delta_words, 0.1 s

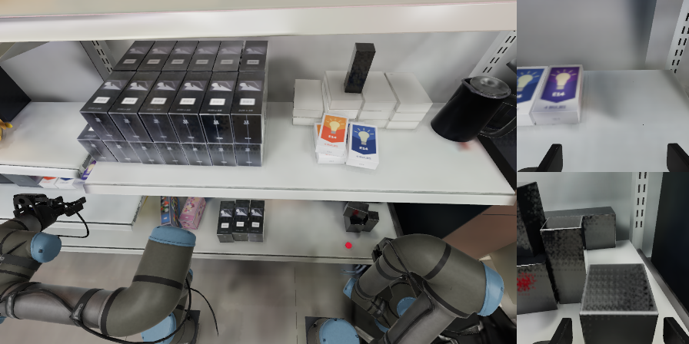R 545 1099 386, 20 42 89, 97 1 -22, 78. L -727 763 472, 5 53 85, 100 -1 -6, 88. Camera 1187, -3 80 61, 100 3 0

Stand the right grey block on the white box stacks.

R right 1 down 3 away 3 tipaway 0 close 40
